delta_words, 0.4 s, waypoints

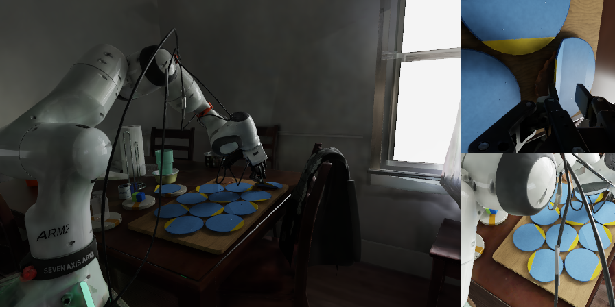R 122 369 1160, 27 84 47, 41 -54 73, 27. Camera 437, -1 21 98, 100 4 0

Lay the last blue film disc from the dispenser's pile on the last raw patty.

R left 113 up 34 near 2 tipnear 12 ccw 21 tipright 7 open 10
